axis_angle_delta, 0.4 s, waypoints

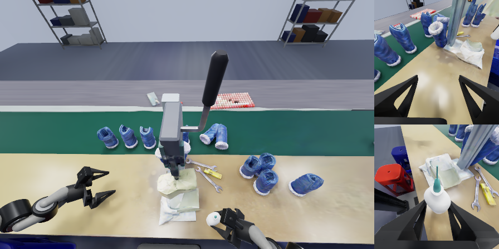R 256 -255 95, 32 76 -57, 93 -38 1, 44. L 371 173 141, 50 -69 -52, -81 -59 1, 89. Camera 172 -161 739, 65 3 -76, 2 -100 -2

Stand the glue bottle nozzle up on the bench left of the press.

right position: -0.9 9.6 -0.5; rotation: -0.04 0.04 1.00 13.4; gripper: 0.0
left position: -11.8 -11.7 0.3; rotation: -0.05 0.01 -1.00 28.2; gripper: 9.0
